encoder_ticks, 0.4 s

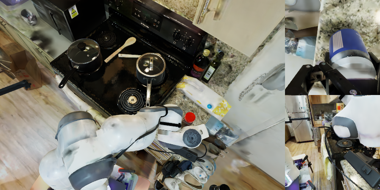R joints -6 8 -36 -136 39 155 -69, 425 -370 -3, 34 -5 -94, 8 100 -3, 66. Camera 76 -239 1007, 42 17 -89, 39 -92 1
1983,2134,1638,495,2495,3813,1260,66

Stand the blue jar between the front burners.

2001,2101,1618,486,2455,3791,1300,26
